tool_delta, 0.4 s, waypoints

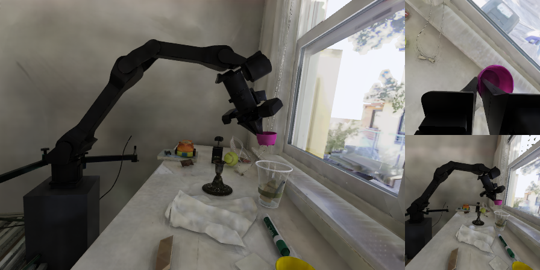R 176 65 595, 55 82 15, 57 -24 -79, 3. Camera 248, 1 14 99, 100 -8 0

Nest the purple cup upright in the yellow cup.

R498538445489503511497
